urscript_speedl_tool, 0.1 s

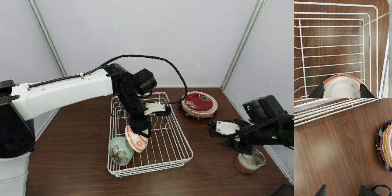R 284 440 294, -32 83 46, 30 -37 88, 43. L 0 417 315, 36 93 -9, 12 -14 -98, 48. Camera 582, 0 63 77, 100 0 0

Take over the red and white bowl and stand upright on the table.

speedl(in_tool([0.066, 0.035, 0.048, -0.43, 0.21, -0.13]), a=5) # right
rq_move(138) # right
speedl(in_tool([0.048, -0.012, -0.050, -0.07, 0.42, -0.25]), a=5) # left
rq_move(246) # left
